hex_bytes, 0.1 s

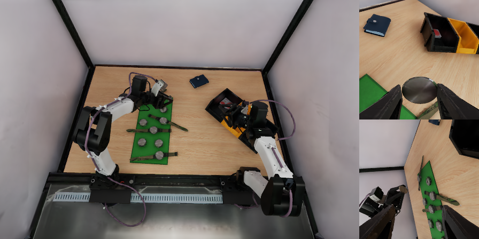R 227 775 498, -63 39 67, 33 92 -23, 52. L -29 813 587, 83 47 31, 49 -32 -81, 39. Camera 972, 3 87 50, 100 -3 0

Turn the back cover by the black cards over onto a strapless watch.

8A08E976E66B89E7F86EB7D779B8278AA6DC7DAA5C
